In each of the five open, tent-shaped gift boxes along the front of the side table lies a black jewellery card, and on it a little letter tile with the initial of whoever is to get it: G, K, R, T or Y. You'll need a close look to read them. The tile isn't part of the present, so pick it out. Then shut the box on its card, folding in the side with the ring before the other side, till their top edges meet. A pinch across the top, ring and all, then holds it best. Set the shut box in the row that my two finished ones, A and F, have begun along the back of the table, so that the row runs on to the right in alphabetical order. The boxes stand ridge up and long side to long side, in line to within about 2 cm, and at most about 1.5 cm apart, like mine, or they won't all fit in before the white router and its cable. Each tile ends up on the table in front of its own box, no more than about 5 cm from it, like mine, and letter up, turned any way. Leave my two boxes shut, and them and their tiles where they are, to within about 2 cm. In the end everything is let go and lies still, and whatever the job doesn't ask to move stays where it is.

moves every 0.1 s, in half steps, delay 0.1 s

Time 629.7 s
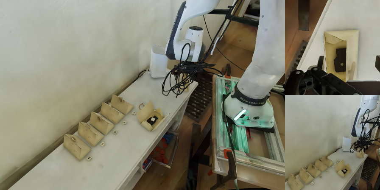C548 R568676439501600502402501518088e576510405

R488492514
R488492514
R488492514
R490492513
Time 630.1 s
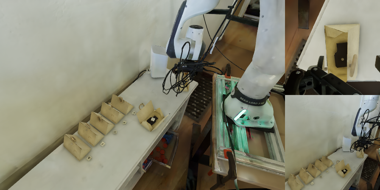C548 R568676442501600502402501518088e576510405

R490492510
R488494504
R487494500
R486494495
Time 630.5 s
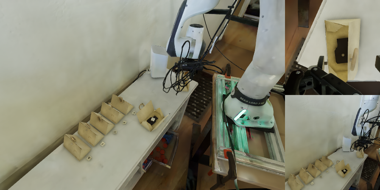C548 R569676444501600502402501518088e576510406

R486494495
R486494495
R486494495
R488494497
R490494497
